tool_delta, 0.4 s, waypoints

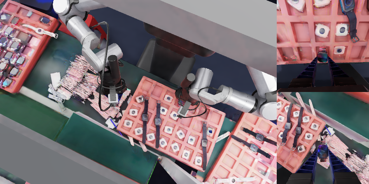R -116 942 163, 6 87 -49, -99 0 -12, 35. L 239 1012 168, -7 99 -11, -90 -1 44, 36. Camera 1086, 0 98 21, 100 0 0

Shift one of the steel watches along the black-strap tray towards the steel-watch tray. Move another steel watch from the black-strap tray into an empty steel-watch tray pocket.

R487605494475500544489 L510508480498499513488
